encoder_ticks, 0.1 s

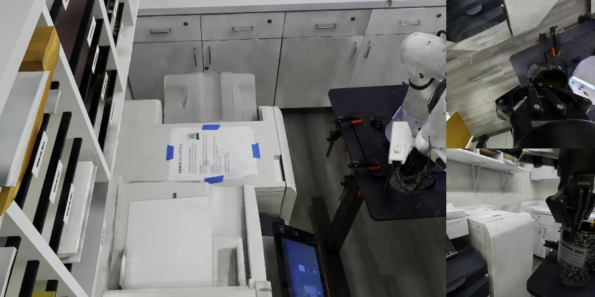R joints 48 -30 22 -175 18 143 -104, 121 246 38, -1 -4 -100, -42 -91 4, 7. Camera 746 868 1055, -7 -62 -78, -99 11 0
2590,1709,2300,51,2248,3680,865,7

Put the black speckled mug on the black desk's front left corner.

2583,1708,2305,58,2253,3681,859,0
